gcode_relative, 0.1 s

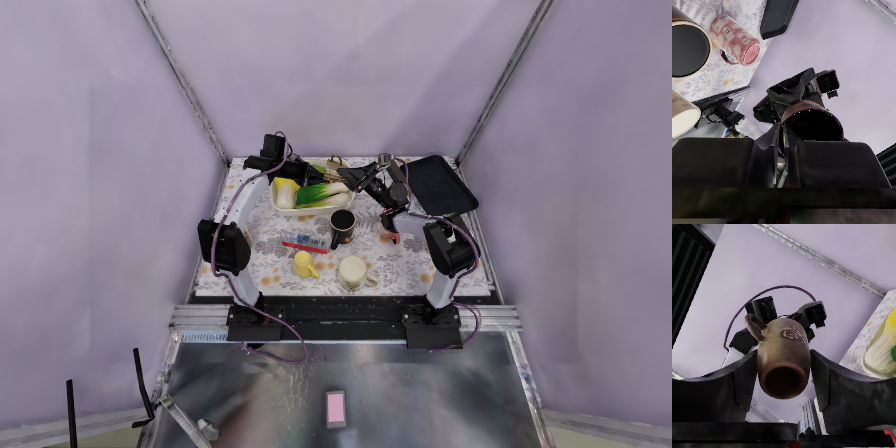R 389 5 329, 55 74 38, 50 7 -86, 62. L 381 56 309, 24 -84 -48, 55 -28 78, 6. Camera -181 11 972, 51 1 -86, 1 -100 -1

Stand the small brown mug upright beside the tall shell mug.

T1 G91 G1 X0.1 Y0.0 Z-2.0 A-0.1 B0.2 C-0.1 S87.2
T2 G91 G1 X-0.4 Y-0.2 Z2.0 A-0.2 B-0.1 C-0.1 S0.0
